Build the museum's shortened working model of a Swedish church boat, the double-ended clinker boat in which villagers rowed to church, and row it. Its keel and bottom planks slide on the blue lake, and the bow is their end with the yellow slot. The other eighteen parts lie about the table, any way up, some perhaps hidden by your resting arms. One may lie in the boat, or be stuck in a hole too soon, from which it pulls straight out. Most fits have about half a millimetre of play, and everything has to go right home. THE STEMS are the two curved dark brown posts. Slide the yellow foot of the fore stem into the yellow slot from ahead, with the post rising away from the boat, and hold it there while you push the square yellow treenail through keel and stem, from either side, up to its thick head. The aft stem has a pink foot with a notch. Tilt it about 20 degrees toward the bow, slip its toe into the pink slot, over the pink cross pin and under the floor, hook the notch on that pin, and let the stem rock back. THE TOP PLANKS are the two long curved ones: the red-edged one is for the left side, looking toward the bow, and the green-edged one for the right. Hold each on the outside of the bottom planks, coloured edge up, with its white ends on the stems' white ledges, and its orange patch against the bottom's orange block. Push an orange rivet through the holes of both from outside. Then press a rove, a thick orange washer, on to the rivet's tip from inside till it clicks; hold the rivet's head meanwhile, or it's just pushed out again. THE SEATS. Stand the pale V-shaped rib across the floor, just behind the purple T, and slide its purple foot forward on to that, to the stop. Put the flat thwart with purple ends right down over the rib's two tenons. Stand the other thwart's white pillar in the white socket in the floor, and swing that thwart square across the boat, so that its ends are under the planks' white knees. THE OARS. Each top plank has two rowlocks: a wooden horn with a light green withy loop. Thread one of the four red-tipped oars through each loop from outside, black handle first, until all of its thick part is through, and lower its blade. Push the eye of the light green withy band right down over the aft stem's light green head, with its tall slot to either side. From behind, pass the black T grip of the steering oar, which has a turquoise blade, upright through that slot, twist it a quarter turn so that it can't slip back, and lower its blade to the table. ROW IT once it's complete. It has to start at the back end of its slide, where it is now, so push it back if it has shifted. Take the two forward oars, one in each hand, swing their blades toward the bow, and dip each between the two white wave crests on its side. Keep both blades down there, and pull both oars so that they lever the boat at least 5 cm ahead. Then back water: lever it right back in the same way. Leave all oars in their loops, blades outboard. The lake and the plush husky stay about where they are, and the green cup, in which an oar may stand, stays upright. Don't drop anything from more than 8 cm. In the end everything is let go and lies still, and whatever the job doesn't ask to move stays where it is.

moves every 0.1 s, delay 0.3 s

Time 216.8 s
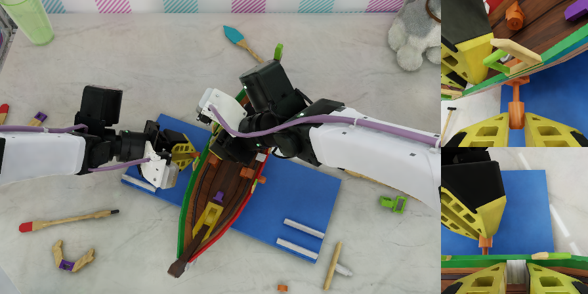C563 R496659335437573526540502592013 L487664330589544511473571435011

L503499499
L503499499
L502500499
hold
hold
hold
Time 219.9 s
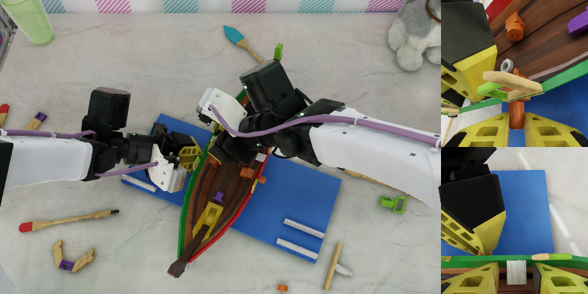C563 R496659335437573526540502592026 L490664328589543511473572436011

hold
hold
hold
hold
L501500500500501500516
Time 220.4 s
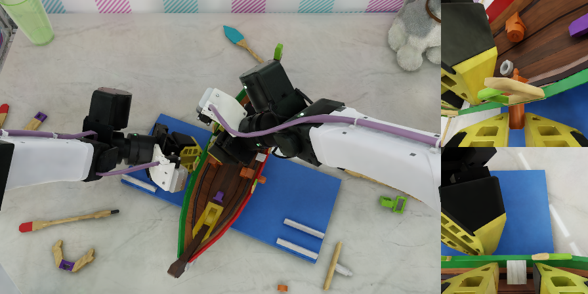C563 R496659335437573526540502592026 L491664328589544511473571435011

L501500500500501500516
L501499500500501500513
L499499502
L499499502
L499499502
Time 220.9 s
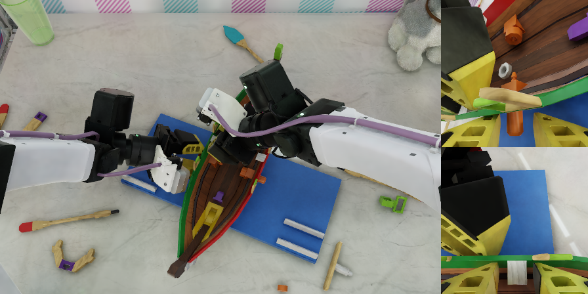C563 R496659335437573526540502592026 L491664328589544511472571435025

L499499502
L499499502
L499499502
L499499502
L499499502
L499499502
L499499502
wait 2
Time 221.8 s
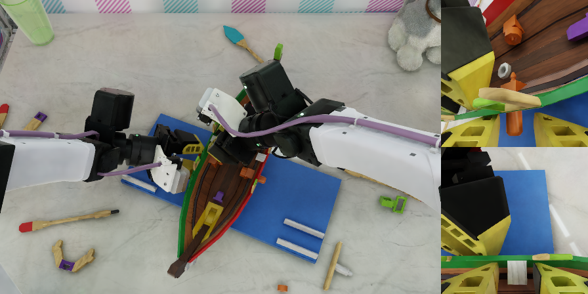C563 R496659335437573526540502592026 L491664328589544510472571435026

hold
R509496494498500499500 L493497497499501500500
R518492487495500498500 L485495494
R527483480488506496514 L480491496
R533477476482511494514 L479489498500499500500
R536478464475520492507 L486491499
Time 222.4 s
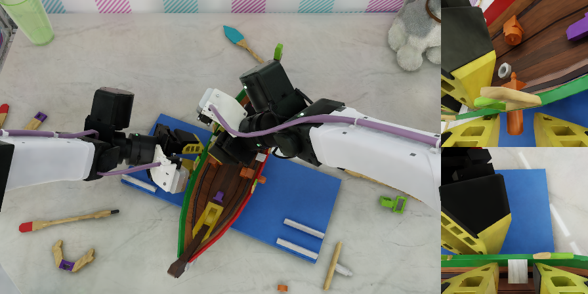C563 R497659334437574525540503592026 L491664328589544509472571436026

R535479455470527490500 L492496497
R535484447470533487500 L496499496
R535490444471536484500 L497500497
R534500439475539482500 L497500498
R536508437477541480500 L497499498
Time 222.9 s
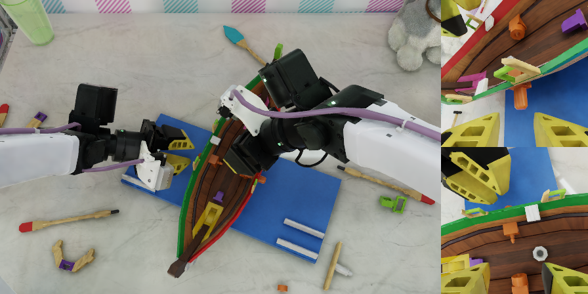C563 R506650325443580518553518583039 L486661328590543510473573437026

R539519436481545479500 L497499499
R542527435483547477500 L497500499
R540535437488548477500 L497503499
R537538440494548478500 L498504499
R533544448499543480500 L499504499
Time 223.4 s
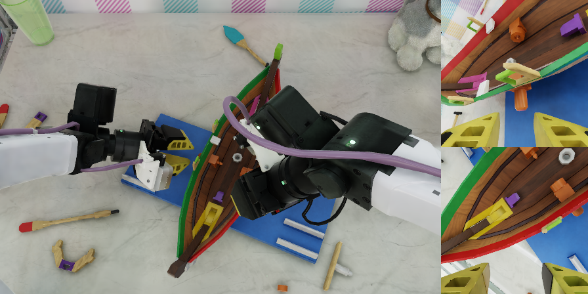C563 R514646298462592511585530543039 L486660328590543510473572437026

R529547457503539481500 L499504499
R525545474506531484500 L499504499
R520544486508524486500 L499504499
R518538498508516488500 L499503499
R518531503507509489500 L499504499
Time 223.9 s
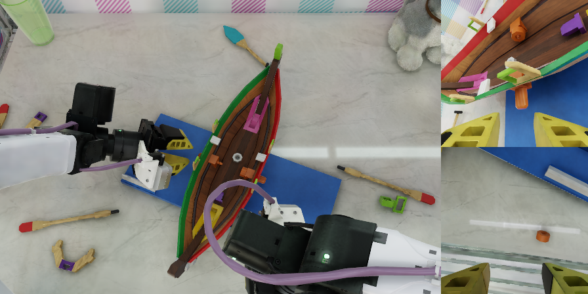C563 R520660271487599510599513500039 L485659328590543510473572437026

R515520506506505491500 L499503499
R513513507506502492500 L500502499
R513511506505501492500
R514510506505500492500
R514510506505500492500
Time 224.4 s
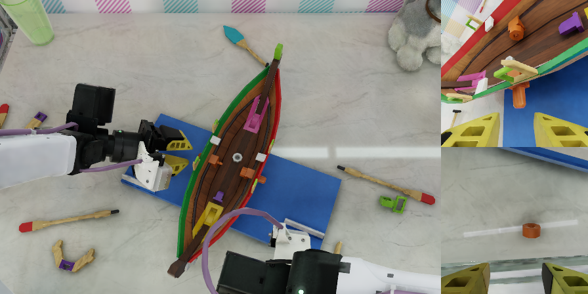C563 R522670267496599513599506485039 L485660328590543510472572436026

R515509506505500492500
R513508504504500493500
R510505503503500495500
R506502502502500497500
R504501501
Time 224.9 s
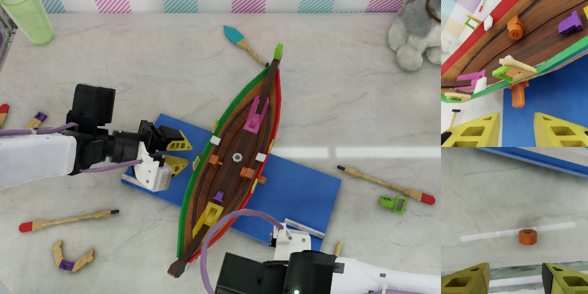C563 R524671268499599515599503484039 L485660328589544510472572436026

R503500500
R503500499
R502500498
R502500498
R502500499
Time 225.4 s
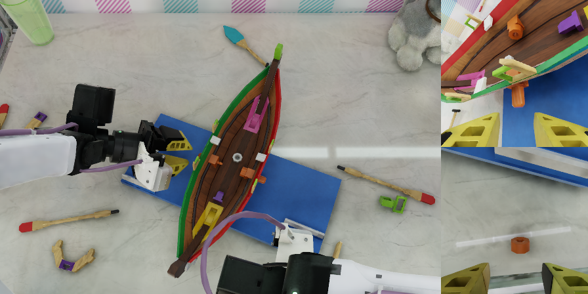C563 R525672269502598518599501484039 L485660328589544510472572436026

R502500499
R502500499
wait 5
R498506501500500501500
R496511503500499502500
R494514504500499504500
R489513505500499506500
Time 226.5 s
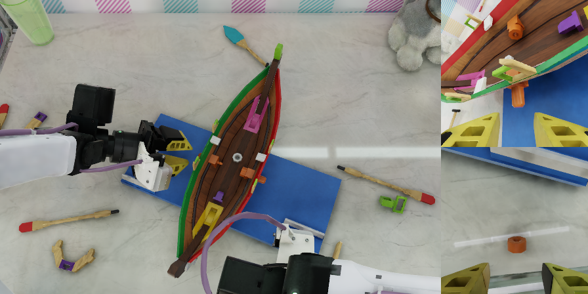C563 R526672268503598517599500484039 L485660328589544510472572436026

R488510505500499506500
R489508505500499504500
R492508504500499503500
R495508503
R496507503499499502500
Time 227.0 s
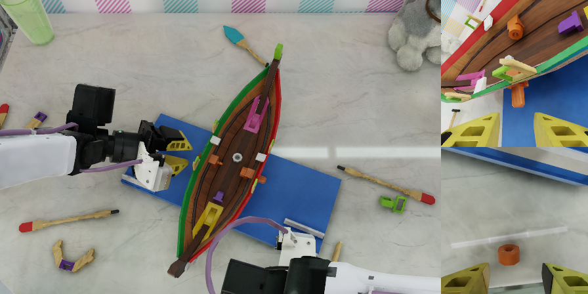C563 R528676268504598517599499484039 L485660328589544510472572436026

R494505504
R492503504500499503500
R491501503500499504500
R491501503500499504500
R491501503500499504500
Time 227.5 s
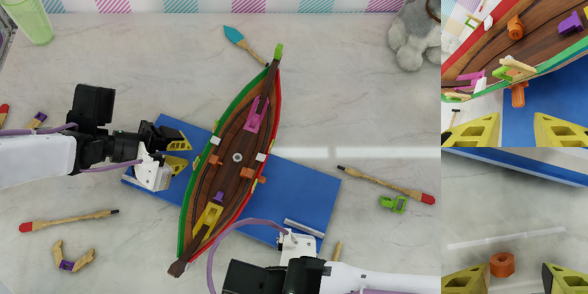C563 R529679268506598517599497484039 L485660328589544510472572436026

R491501503500499504500
R493501502500499503500
R495501501
R497501500
hold
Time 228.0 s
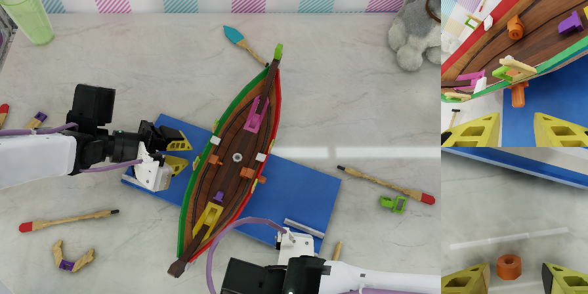C563 R528679269504598517599499484039 L485660328589544510472572436026

hold
hold
hold
R500499499499500500460
R500499500500500500460
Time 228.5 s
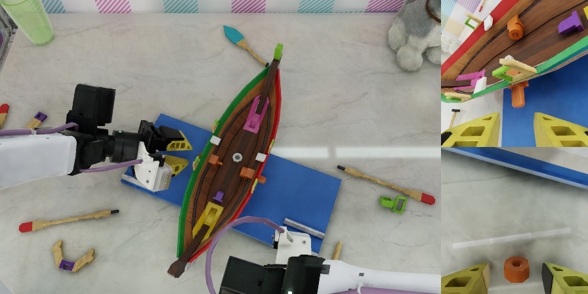C563 R526680269502598517599500485039 L485660328589544510472572436026

R501499500500500500484
R501499500500500500484
R500499500500500500484
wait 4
R507488497498497497490 L497497505495495497500
R513477494496494493490 L494493511490489494500
R508461500491481493490 L492497517485484491500
R498448509487469496490 L491499524484481488500
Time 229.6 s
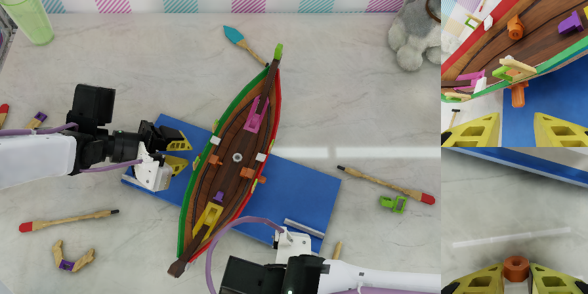C563 R526680269502599517599500485016 L485660328589544510473571435026

R486441526484460501490 L499502520487484489474
R482440536482453503490 L507508513488487490474
R478445545483450505490 L514510502492493494491
R476454547483448506490 L516509497496498497500
R474465548486448509490 L514505499
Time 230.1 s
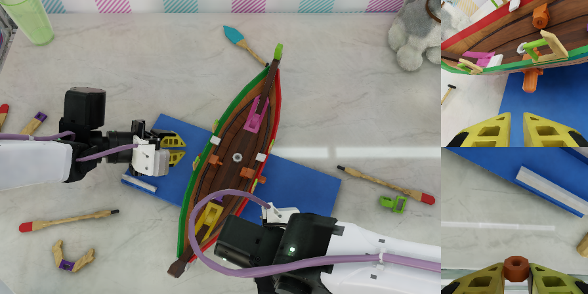C563 R524664276501600507599498510016 L482661331590539519492558419005

R472470550488449513490 L508504503
R469481553493451517490 L502506505
R466490556496452520490 L501507505
R469510547500458520490 L501507504
R471524540502464519490 L501507504
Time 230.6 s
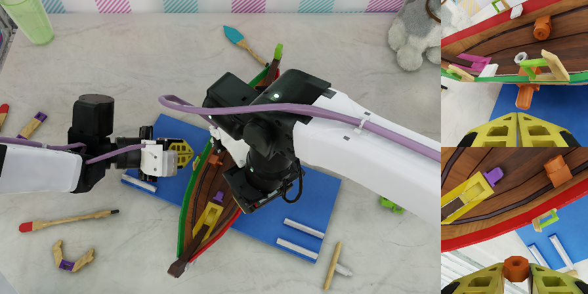C563 R513648304489599493580513559016 L486662330591537519496552415000

R480532522501474514490 L501506503
R481531517503483513490 L501503502
R486522509502490510490 L502500501
R491519501500495506490 L501500501
R492512500499497505490
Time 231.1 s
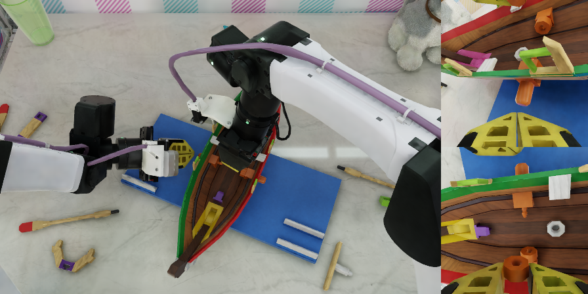C563 R506655322478596484546524585016 L486664330591537520497553415000

R492508500499498504490
R492505501499499504490
R492505501499499503490
R493505501499499503490
R493505501499499503490
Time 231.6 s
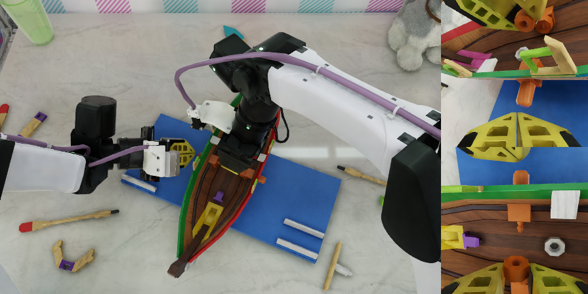C563 R506659323475596484540525588016 L487664331591537520497554416000

R493504501499500503490
R495502500
R497501500
hold
hold
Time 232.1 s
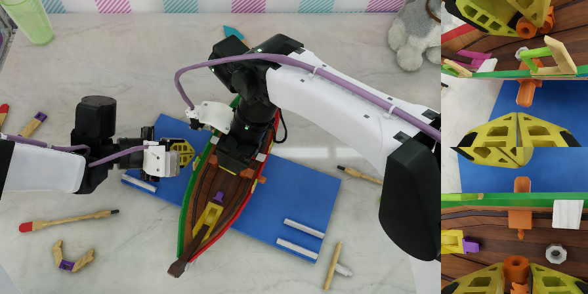C563 R504660323474595483539526588016 L487664331591537520497554416000

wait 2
L503500499
L505500498
L506500498
L505500498
L502500500
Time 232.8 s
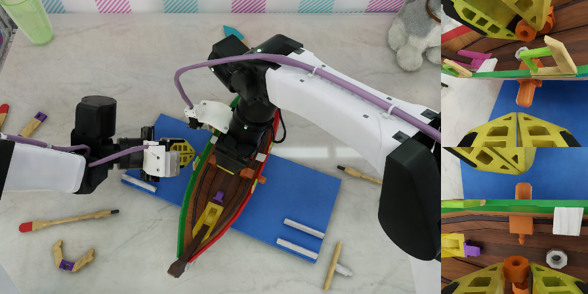C563 R503661323472595483539527588016 L487664331591537520497554416000

hold
hold
hold
hold
hold
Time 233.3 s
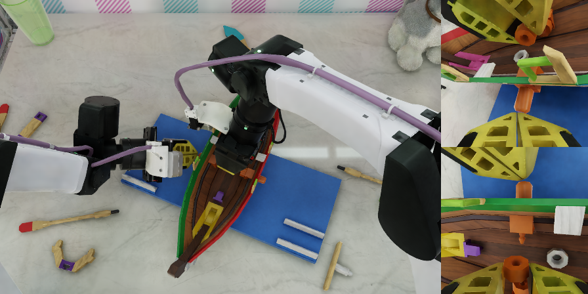C563 R504661323472595483539527588016 L488664330591538520497553415000

hold
hold
hold
hold
hold
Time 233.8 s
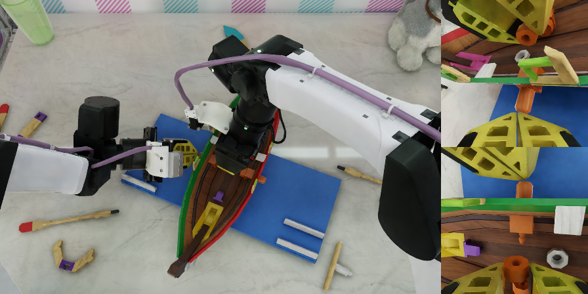C563 R504661323472595483539527588016 L488664330590537521497554416000

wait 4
R499502501
R499505502
R498508502
R498510502
R498511502
R497511502
R497511502
R498511501
R498508501
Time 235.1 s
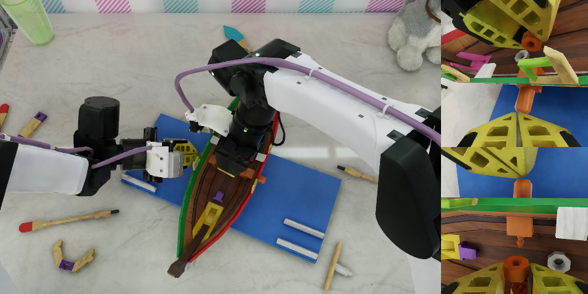C563 R504663323473595482539528588016 L488664330590537521497554416000

R497504502
R496501503
R497501503
R497501502
R498501502
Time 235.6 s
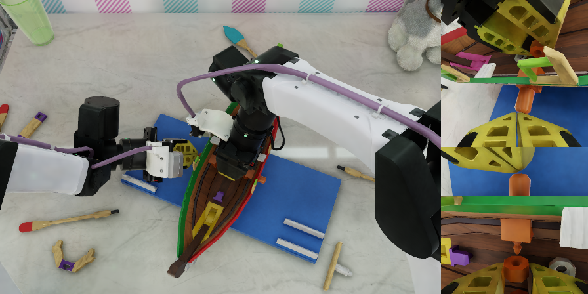C563 R504666322473595482539528588016 L488664330590537521497554416000

R498501501
hold
hold
hold
hold
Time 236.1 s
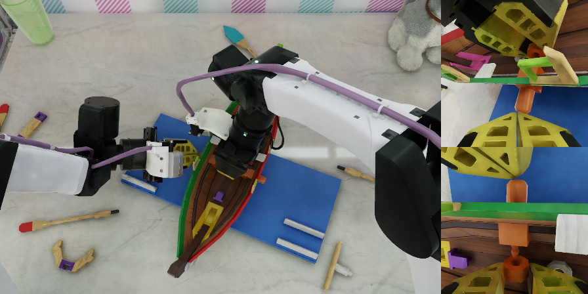C563 R503666323472595483539527588016 L488664330590537521497554416000

R499500500
R496500499
R495500500
R493498502
R493496502
R493494503
R493494502
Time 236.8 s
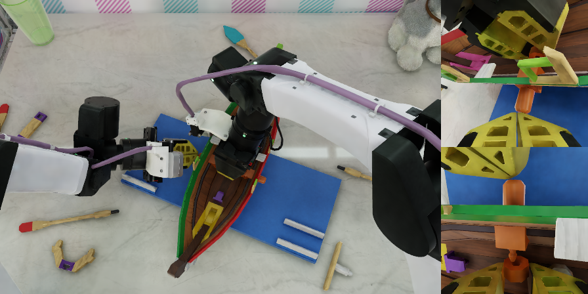C563 R503667323473595483540528587016 L488664330590537521497554416000

R493494502
R494494502
R494494502
R495494501
R496494501
R496495501
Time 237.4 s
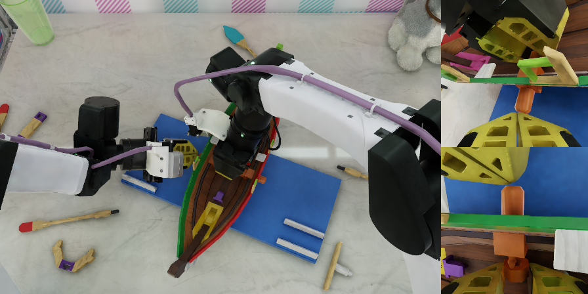C563 R503668323473595482540528587016 L488664330590537521497554416000

R496496502
R496496502
R496496502
R497497502
R498497502
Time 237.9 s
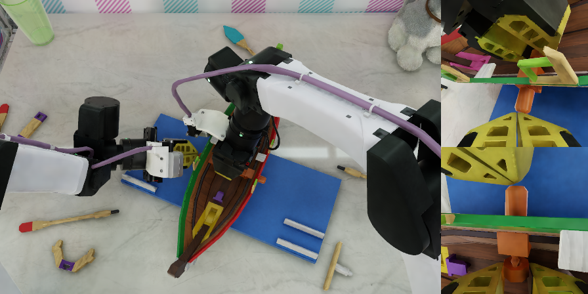C563 R503667323474595482540528587016 L488664330590537521497554416000

R498497502
R498497502
R498497502
R498497502
R498498502
R498498502
R498498502
R498498502
R498498502
R498498502
R498498502
R501498502
R504497501
R505497501
R504498501
R504498501
R504498501
R504498501
R504498501
R504498501
R503498500
R503499499
R506502496
R507501495498500498490
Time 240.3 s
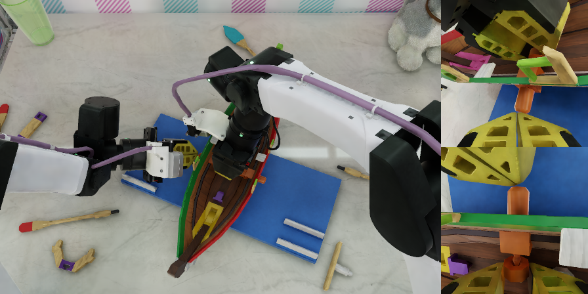C563 R502667323473595483540527588016 L488664330590537521497554416000

R507501495498500498490
R507501496497500497490
R506501496497500497490
R506501496497500497490
R505501496498500497490
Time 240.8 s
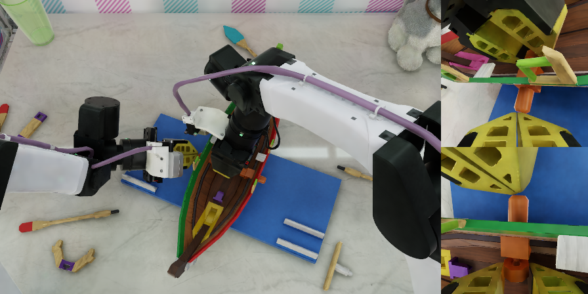C563 R501666324471594485538526589016 L488664330590537521497554416000

R503501497
R502501498
hold
hold
hold
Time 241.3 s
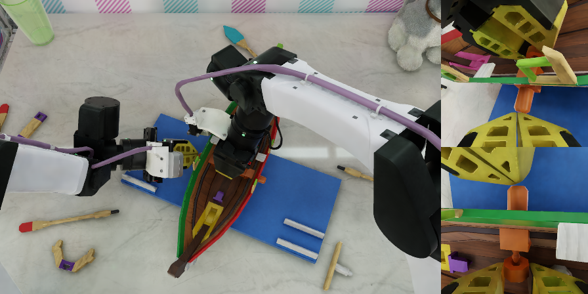C563 R503666323472594483539527588016 L488664330590537521497554416000

hold
R499502500
R500502500
R500503500
R501503501
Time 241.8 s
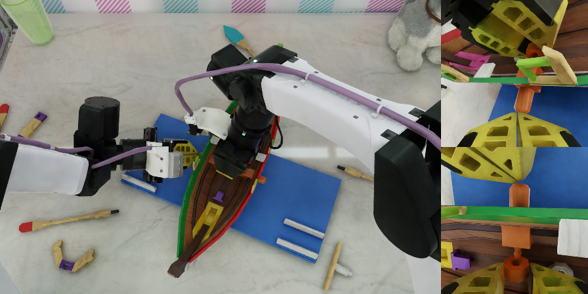C563 R503666323472594483539527588016 L488664330590537521497554416000

R499503501
R497503501
R496502501
R495503501
R495505500
R495506499
R495508499
R495509499
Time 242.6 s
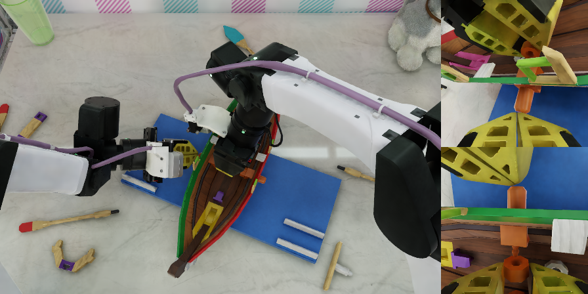C563 R503664324473595484539526588016 L488664330590537520497554416000

R495509499
R495509499
R495508499
R495507500
R496503501
R498500502
R498499502
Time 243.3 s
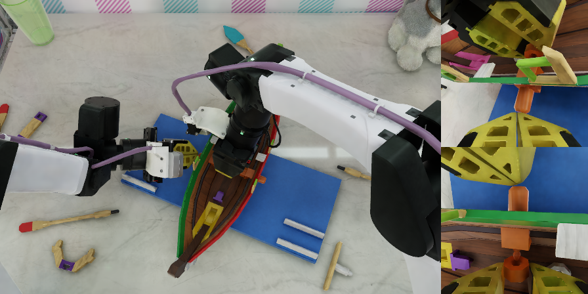C563 R502666323474595483539526588016 L488664330590537521497554416000

hold
hold
hold
hold
hold
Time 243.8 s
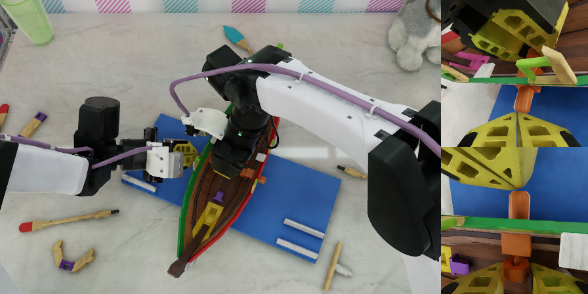C563 R502666324473595484539526588016 L488664330590537520497554416000

R499500500 L502499499
R497500500498501500490 L504499499
R495500501 L504500499
R493500502 L504499499
R492500502 L504499499
R491500503501499501490 L504499499
R492500503 L504499499
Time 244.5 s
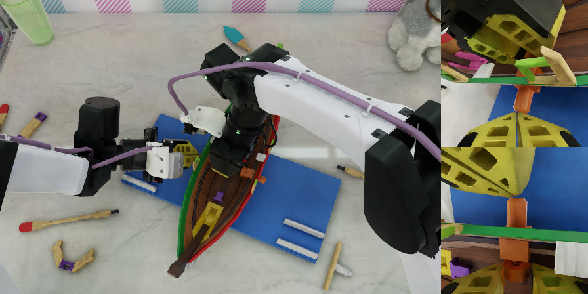C563 R501666324474595483540527588016 L488664330590538520497554416000

R493500503 L504499499
R493500502 L504500499
R493501502 L504499499
R493500503 L504499499
R493500503 L504499499
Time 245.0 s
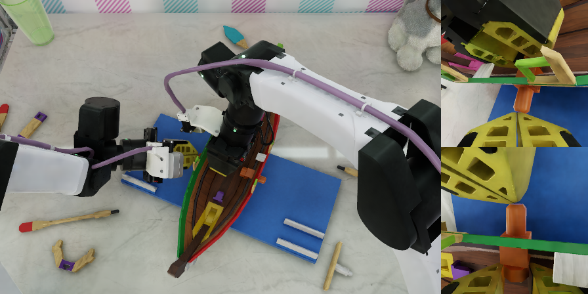C563 R500666324474595481540528587016 L488664330590537520497554416000

R493500502 L504499499
R493500502 L504499499
R494500502 L504499499
R494500502 L504500499
R494500502 L504500499
R494500502 L504500499
R497500501501500501490 L501500500
R500500500500500500490 L499500501
R501500500 L498500501
R501500500500500500514
R501500500500500500514
R501500500500500500512
R504501499
R504500499
